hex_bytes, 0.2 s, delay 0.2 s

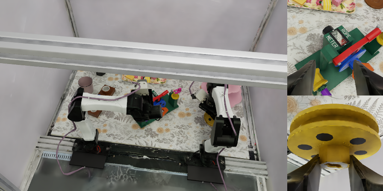R 373 1101 735, 8 99 10, 66 -13 74, 32. L 2 980 771, 9 24 97, 99 -14 -6, 44. Camera 1262, 0 78 62, 100 0 0

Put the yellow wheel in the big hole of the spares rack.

9DE77B72786195A854FFF8008008008008008007D3
